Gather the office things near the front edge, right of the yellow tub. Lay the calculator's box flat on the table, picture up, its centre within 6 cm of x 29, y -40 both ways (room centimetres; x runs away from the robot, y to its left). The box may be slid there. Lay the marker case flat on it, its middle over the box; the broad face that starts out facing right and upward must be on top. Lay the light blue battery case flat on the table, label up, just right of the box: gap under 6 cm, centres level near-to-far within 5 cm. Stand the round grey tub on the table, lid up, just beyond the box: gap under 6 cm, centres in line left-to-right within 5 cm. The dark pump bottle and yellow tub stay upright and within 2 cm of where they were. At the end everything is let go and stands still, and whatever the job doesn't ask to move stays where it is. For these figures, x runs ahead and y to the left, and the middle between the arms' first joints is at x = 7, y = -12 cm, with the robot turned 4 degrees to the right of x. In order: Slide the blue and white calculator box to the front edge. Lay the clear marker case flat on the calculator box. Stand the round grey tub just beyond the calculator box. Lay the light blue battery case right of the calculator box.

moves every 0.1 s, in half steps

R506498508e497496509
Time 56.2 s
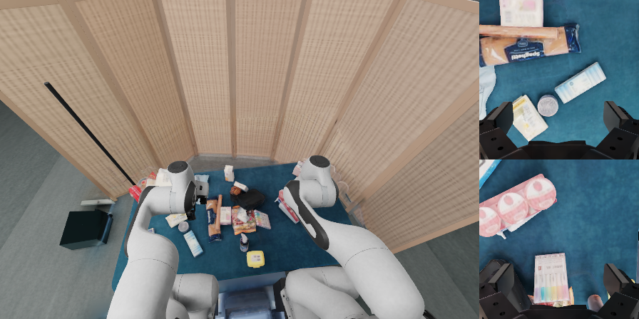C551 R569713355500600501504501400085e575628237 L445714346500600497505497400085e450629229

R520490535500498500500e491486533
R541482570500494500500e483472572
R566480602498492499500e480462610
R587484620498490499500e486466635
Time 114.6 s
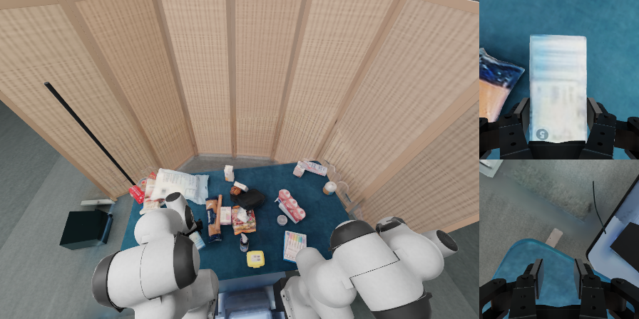C551 R666748297493600499421494438030e575621269 L438768332514596478418499442051e448621268

L506488502
L497504497
hold
L499498504
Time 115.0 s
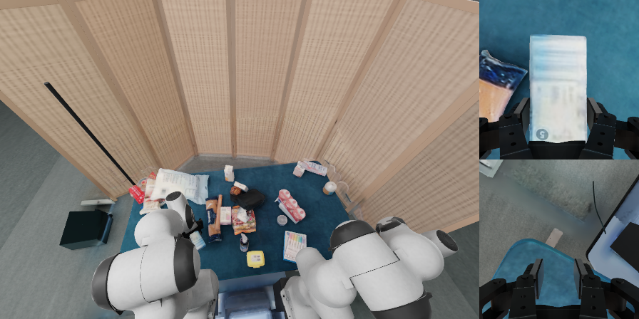C551 R666748297493600499421494438030e575621269 L438768332514596477419498442051e448621267

hold
hold
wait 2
L524488511498502499490
L547476523498504499490
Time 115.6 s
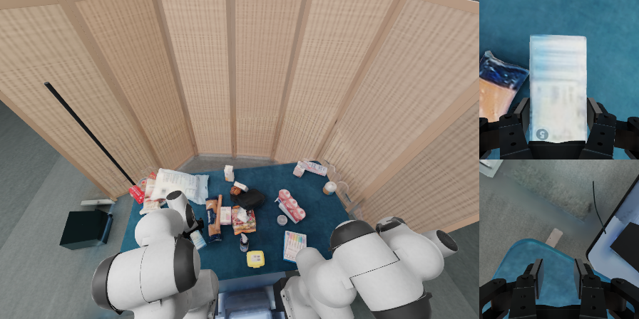C551 R666748297493600499421494438030e575621269 L441767333515596477418499443051e449621267

L563468531500506500490
L560468530500506500490
L555472524500504500490
L556472528500504500490
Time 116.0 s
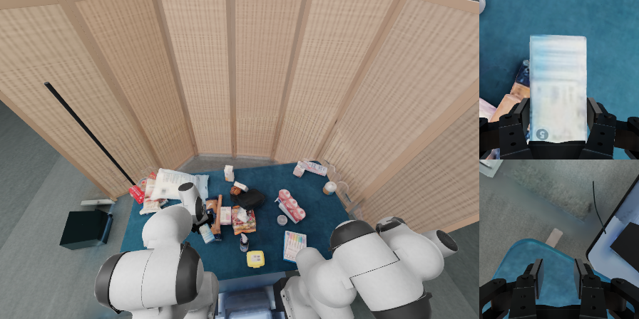C551 R666748297493600499421494438030e575621269 L453760339513596476415499447051e451621265

L558472527500506500490
L556472526500506500490
L556470528500504500490
L558472527500504500490
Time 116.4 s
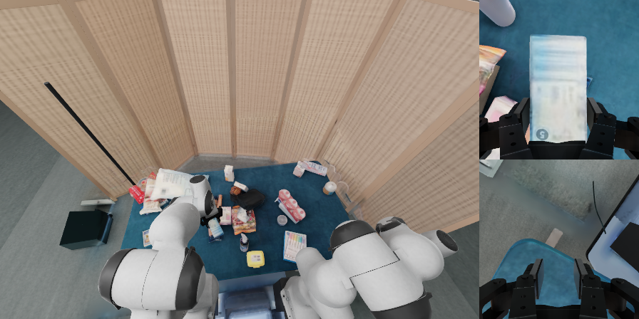C551 R666748297493600499421494438030e575621269 L465754345512596476413499451051e452621265

L558474527498506499490
L558476527498506499490
L561478526498504499490
L563478525500504500490
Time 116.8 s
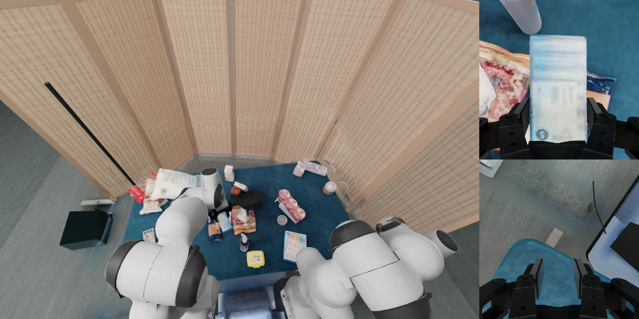C551 R666748297493600499421494438030e575621269 L477749350512596475411499455051e453621268

L565482519499506502490
L565486519499506502490
L566490517500506500490
L564494516500506500490
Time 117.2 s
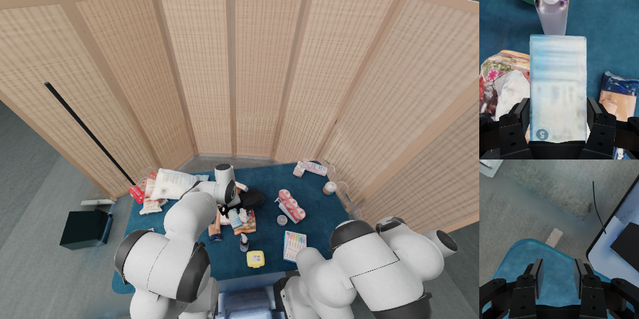C551 R666748297493600499421494438030e575621269 L491746354510596475409499460051e455622272

L566496513500506500490
L569498509499506502490
L569500509499504502490
L569500509500504500490
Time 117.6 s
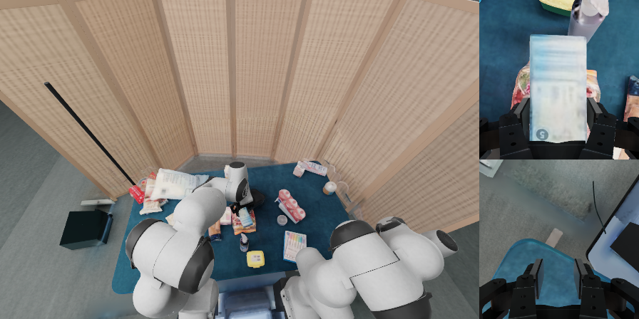C551 R666748297493600499421494438030e575621269 L506746356509596474407499464051e457623278

L568502507500506500490
L568504505500506500490
L570506499499506502490
L568506499500506500490
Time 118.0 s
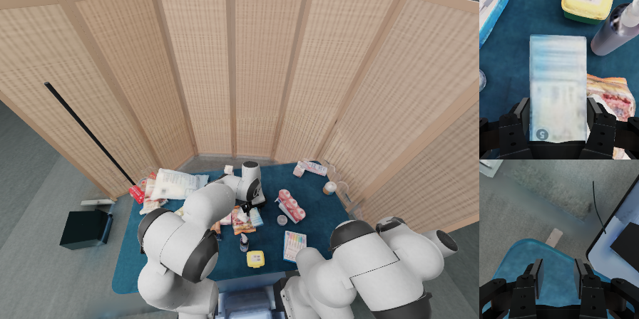C551 R666748297493600499421494438030e575621269 L520746356508596473405499469051e460625285

L566506494500506500490
L567508490500504500490
L567512485501504503490
L567512484502506501490
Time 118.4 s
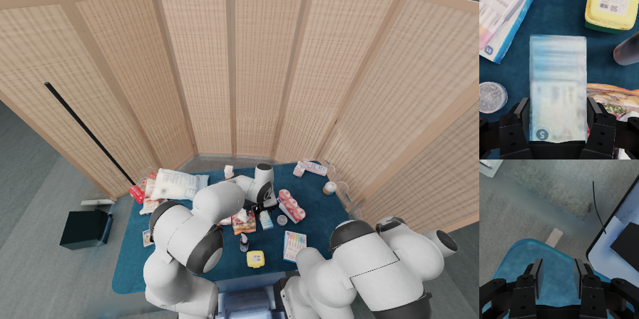C551 R666748297493600499421494438030e575621269 L534748353506596473404499473051e463627290

L565512483500506500490
L564510482500506500490
L565512483
L569512480502504501490
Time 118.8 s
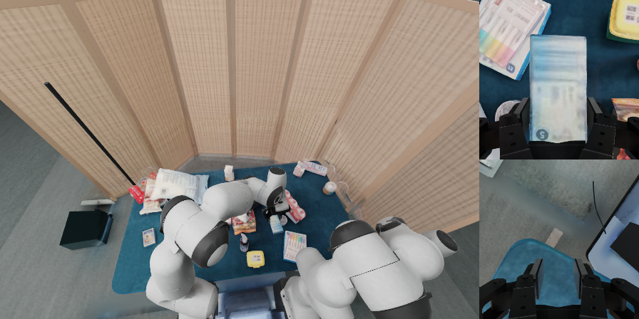C551 R666748297493600499421494438030e575621269 L547750348505596473403499477051e468630295

L566512481500506500490
L566512481500506500490
L565510483500506500490
L566510481502506501490
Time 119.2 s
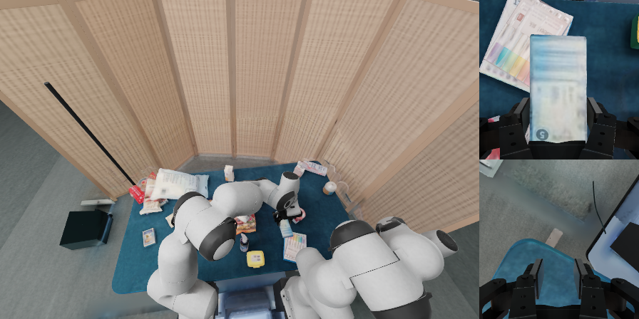C551 R666748297493600499421494438030e575621269 L561753344504596472402499482051e473634300

L568510482500506500490
L566512481500506500490
L566510481
L566508481500504500490
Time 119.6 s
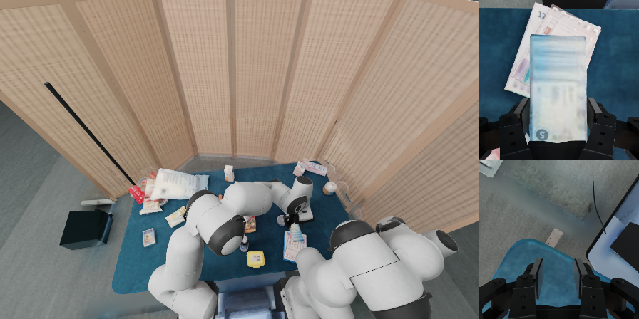C551 R666748297493600499421494438030e575621269 L575755340503596472401499486051e480639305

L567508479500506500490
L565510483500506500490
L566512481500506500490
L566510481500506500490
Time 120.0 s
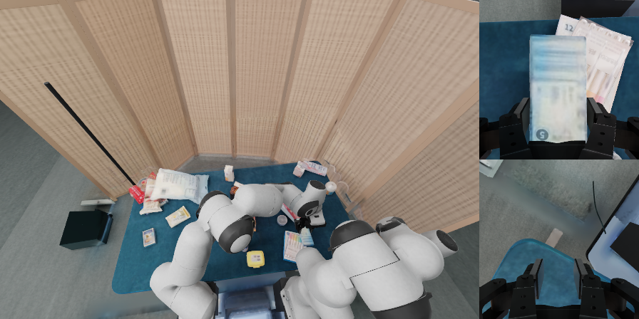C551 R666748297493600499421494438030e575621269 L588758335502596472400499491051e488646308

L566510481499506502490
L568510482499506502490
L567510484500504500490
L567510484502504501490
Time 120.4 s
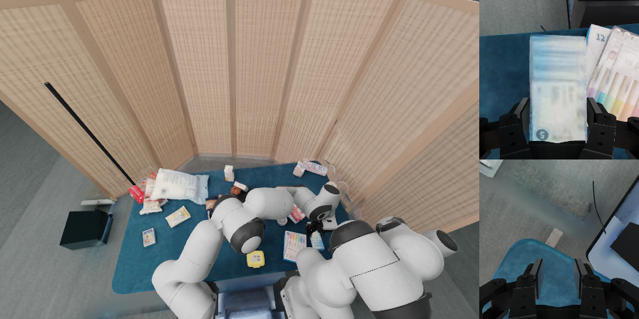C551 R666748297493600499421494438030e575621269 L600760331500596472400499495051e496654309

L562518482502506501490
L562526482500506500490
L544542488
L527548497
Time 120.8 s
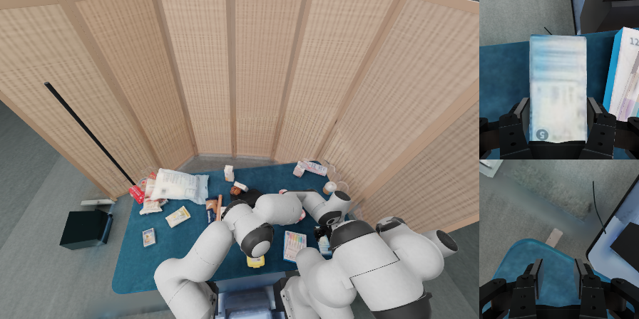C551 R666748297493600499421494438030e575621269 L612767327499596472400499499051e505665309

L511552500
L506552500
L503550499
L502542501
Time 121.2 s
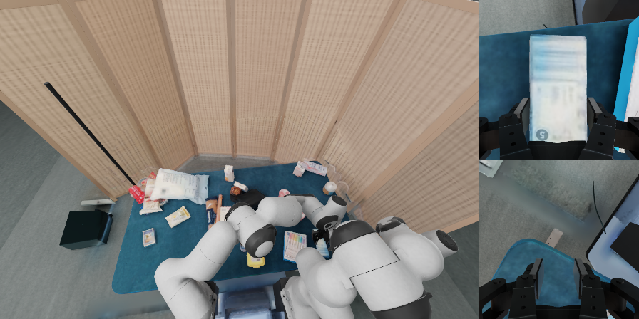C551 R666748297493600499421494438030e575621269 L613778327499596472400498499051e507670310

L502530501
L502514501
L502512501
L502514501
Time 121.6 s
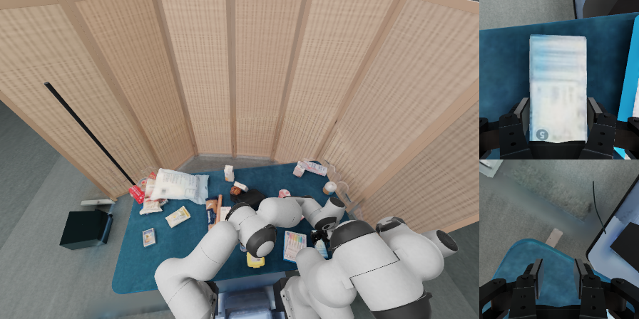C551 R666748297493600499421494438030e575621269 L612782327499596472400498499051e508672310

L503518499
L504518499
L504512501
L504512501
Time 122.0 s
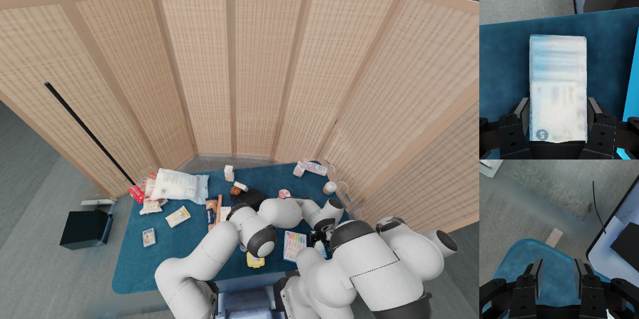C551 R666748297493600499421494438030e575621269 L612785327499596472400498499051e509674311

L503514499
L503510499
hold
hold
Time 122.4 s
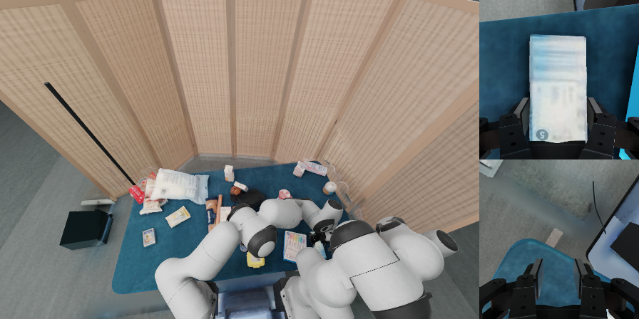C551 R666748297493600499421494438030e575621269 L612787327499596472400499499051e509675311

hold
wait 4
L500500500500502500515
L500502500500502500515
L500502500500500500515
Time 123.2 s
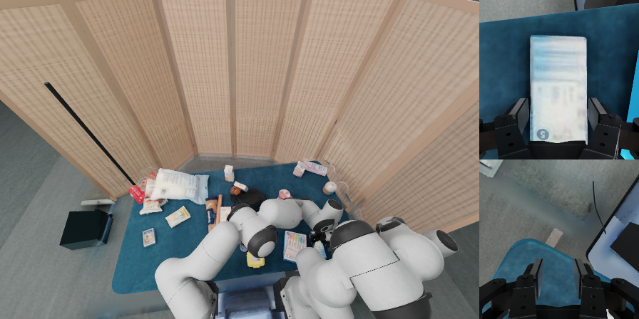C551 R666748297493600499421494438030e575621269 L613787327499596472400499500061e509675311

L500502500500500500509
L500480500
L500456500
L497436501
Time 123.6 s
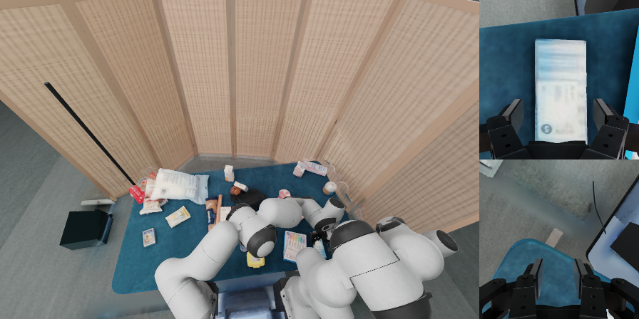C551 R666748297493600499421494438030e575621269 L613781327499596473400499500066e508672310

L494436500
L489446502
L485448505
L481446510
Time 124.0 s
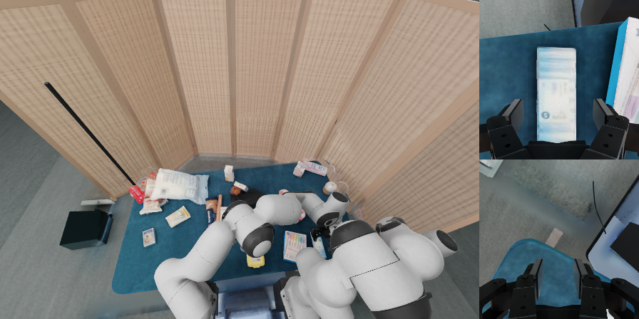C551 R666748297493600499421494438030e575621269 L611769329499596473400499499066e505665309

L481444510
L480446510
L480448510
L479446512
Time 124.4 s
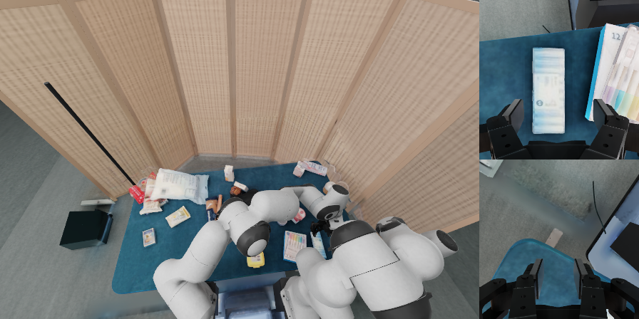C551 R666748297493600499421494438030e575621269 L607757331499596473400499499066e500659309

L481446512
L490470505
L496494499
L500510494
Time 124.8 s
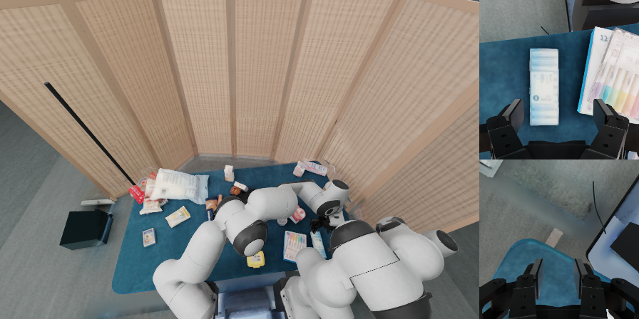C551 R666748297493600499421494438030e575621269 L605752332499596472400499500066e498655308

L503504499
hold
hold
hold
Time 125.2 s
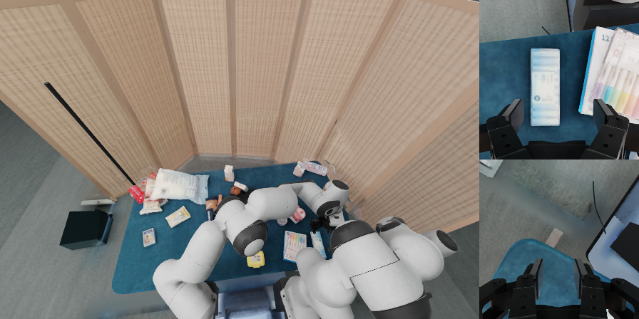C551 R666748297493600499421494438030e575621269 L606752332499596472400499500066e498656308

hold
hold
hold
hold
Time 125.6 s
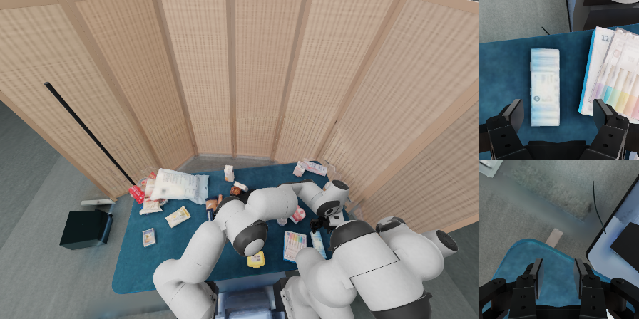C551 R666748297493600499421494438030e575621269 L606752332499596472400499500066e498656308

hold
hold
hold
hold
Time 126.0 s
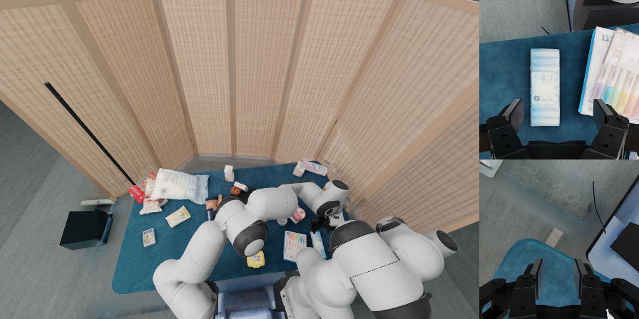C551 R666748297493600499421494438030e575621269 L606752332499596472400499500066e498656308

hold
hold
hold
hold
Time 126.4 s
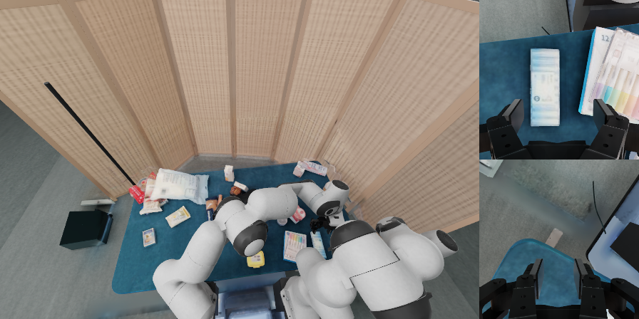C551 R666748297493600499421494438030e575621269 L606752332499596472400499500066e498656308

done
